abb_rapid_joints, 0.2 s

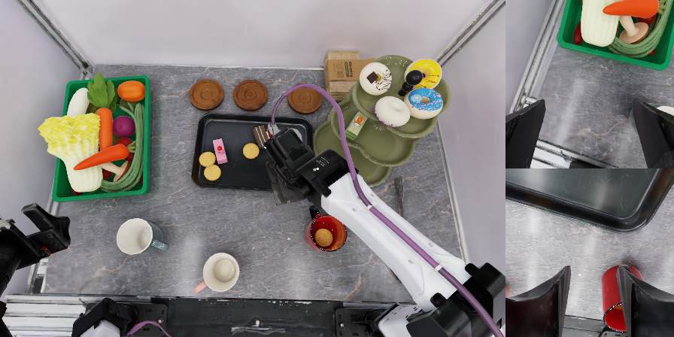R joints 36 106 85 -55 9 17, 306 -95 107, 28 4 -96, 30 -95 5, 51. L joints 40 42 52 -49 15 13, 195 420 222, 73 28 -62, 35 -94 0, 92. Camera 150 2 766, 31 0 -95, 2 -100 0
T_ROB_R: MoveAbsJ [36.0,105.9,85.5,-55.2,8.8,17.2], vmax, fine, tool0;
T_ROB_R: g_MoveTo 50.6;
T_ROB_L: MoveAbsJ [40.4,42.4,51.6,-49.2,15.2,12.6], vmax, fine, tool0;
T_ROB_L: g_MoveTo 92.2;

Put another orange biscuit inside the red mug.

T_ROB_R: MoveAbsJ [39.0,120.2,103.5,-52.3,20.4,36.9], vmax, fine, tool0;
T_ROB_R: g_MoveTo 49.8;
